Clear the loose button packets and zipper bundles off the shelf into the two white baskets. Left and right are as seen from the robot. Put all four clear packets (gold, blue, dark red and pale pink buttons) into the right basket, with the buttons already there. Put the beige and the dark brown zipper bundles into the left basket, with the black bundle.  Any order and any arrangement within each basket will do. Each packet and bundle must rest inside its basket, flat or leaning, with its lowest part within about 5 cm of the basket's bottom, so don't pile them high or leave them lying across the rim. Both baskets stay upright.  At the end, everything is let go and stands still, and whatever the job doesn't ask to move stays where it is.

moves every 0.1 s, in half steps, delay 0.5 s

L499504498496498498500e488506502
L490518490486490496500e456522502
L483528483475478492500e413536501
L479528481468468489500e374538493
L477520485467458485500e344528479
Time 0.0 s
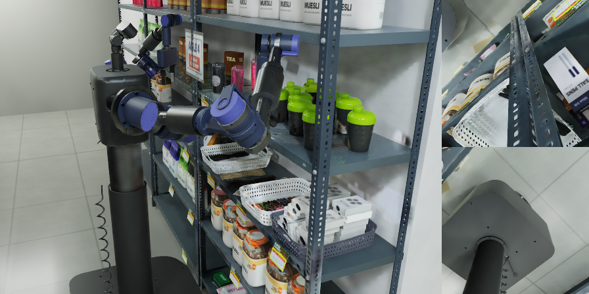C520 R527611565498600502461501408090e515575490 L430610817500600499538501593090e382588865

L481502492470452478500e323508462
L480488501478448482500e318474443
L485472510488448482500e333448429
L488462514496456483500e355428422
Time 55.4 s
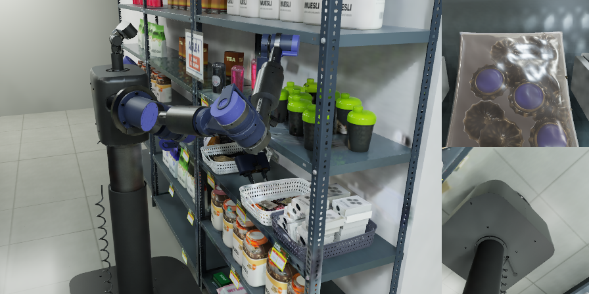C520 R527611565498600502461501408090e515575490 L546710701528563428407501465058e438667776

L484436493478490492490e458528515
L482436491478490492490e454528514
L483438495478490492490
L490464498486494496490
L496492498
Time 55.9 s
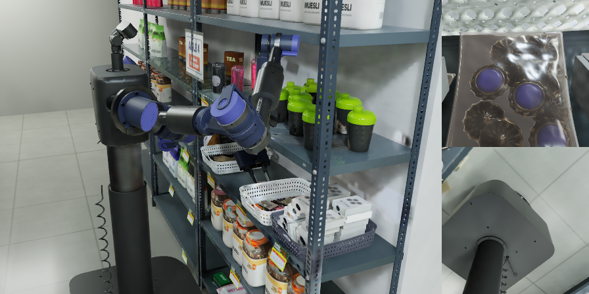C520 R527611565498600502461501408090e515575490 L547698700534553422408502461058e435669777

hold
hold
hold
L503498482497502500490e506496498
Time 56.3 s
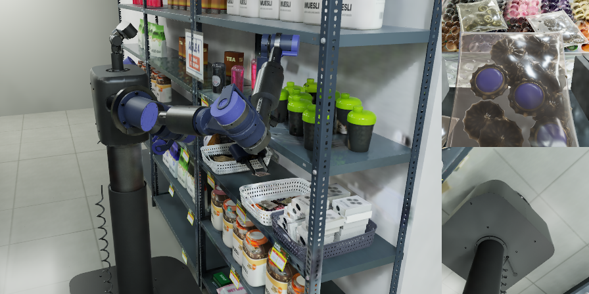C520 R527611565498600502461501408090e515575490 L544687699541540418411501455058e428674778

L511494434496504501490e527484489
L523494379494506502490e550468476
L530498343495506504490e569452465
L535506336498502504490e579440457
L540514352501498502490e578432453
L547522383504492499490e570430454
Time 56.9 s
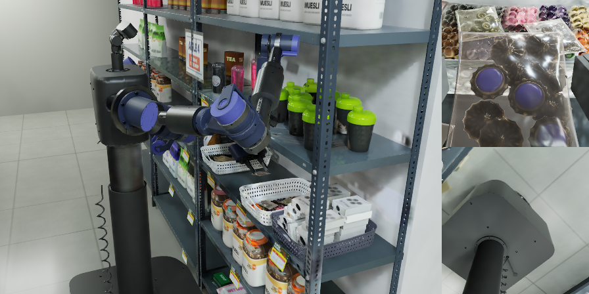C520 R527611565498600502461501408090e515575490 L545687694540539417410499456058e431672776

L553522422507488497490e559436458
L549516456507490497490e542446463
L534506478505494496490e527466476
L514500492e510486490
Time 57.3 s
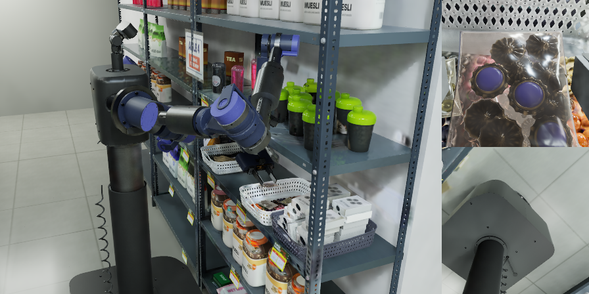C520 R527611565498600502461501408090e515575490 L552689661538538416410496457058e444662769

hold
hold
hold
hold
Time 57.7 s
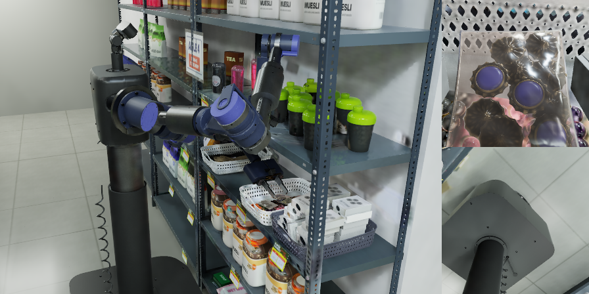C520 R527611565498600502461501408090e515575490 L562692650545541420413500451058e453652762

L503512495508500504490
L505524491515500509490
L504518486513500507490
L504518489511500504490
L504524492509500505490
L502526493509500505490e514470476
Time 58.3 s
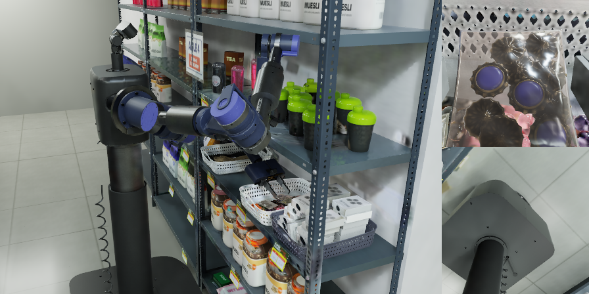C520 R527611565498600502461501408090e515575490 L562694650545543421413500450058e455649760

L504526492508500504490e514470473
L505514496
L500508497
L500510500501500502490
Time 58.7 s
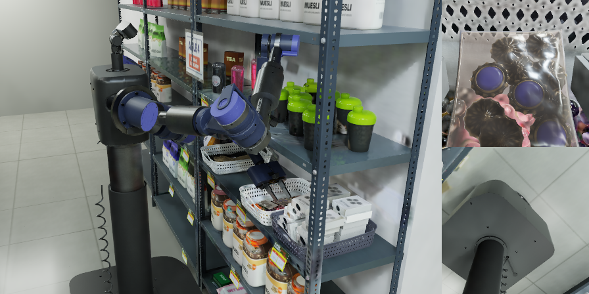C520 R527611565498600502461501408090e515575490 L563698648543552426413500450058e458644755

L499506498501500502526
L500502497501500502526
L500500500500500500518
hold
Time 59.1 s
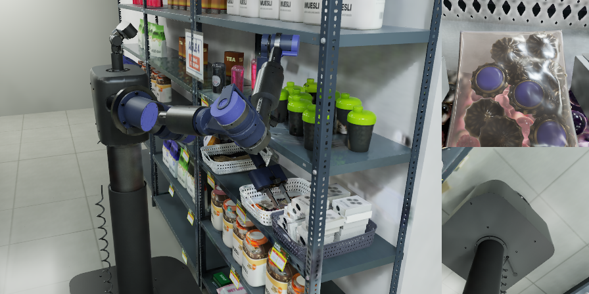C520 R527611565498600502461501408090e515575490 L563702647541555428413501451058e459641751

hold
hold
L499488498
L497476500499500498500
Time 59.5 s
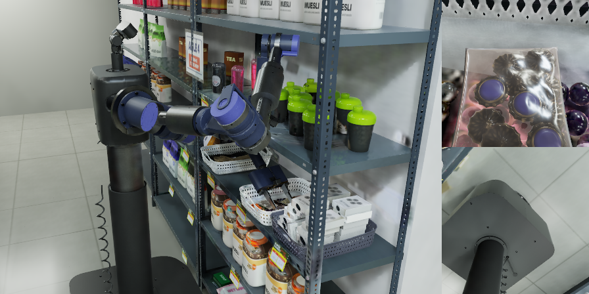C520 R527611565498600502461501408090e515575490 L563703646541556428413501451084e459640750

L494454502495500497500
L490436503491500495500e514494568
L475436504487498490507e506504587
L463444509484496487507
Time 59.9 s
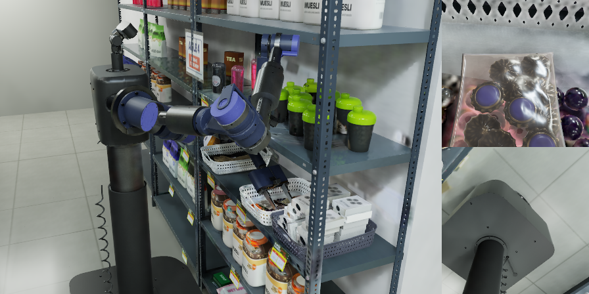C520 R527611565498600502461501408090e515575490 L563702646541556428413499450084e460640752

L475472507491498492500
L494496505
hold
hold
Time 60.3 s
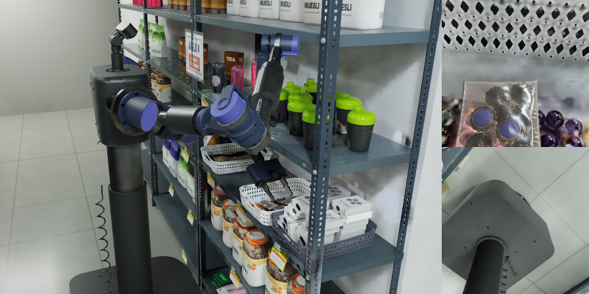C520 R527611565498600502461501408090e515575490 L561689645544548424414499449088e460641761

hold
hold
L498498501e498502501
L499492508e494512505
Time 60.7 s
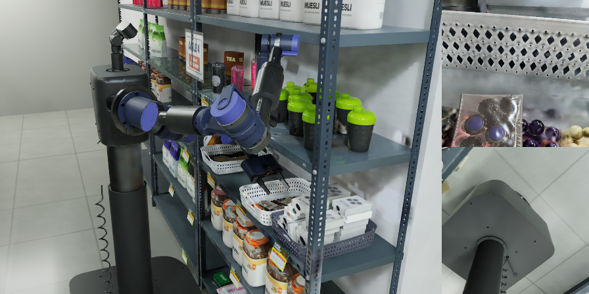C520 R527611565498600502461501408090e515575490 L558686647546544423414500448090e459644770

L501488520e483522508
L502486534497500500500e476534512
L506484549e467544516
L508486568496496501500e460550517
L512492588497494500500e454554519
L514502607499494498500e448556519
L513512625498492501500e444558517
L511526638500490503500e440556515
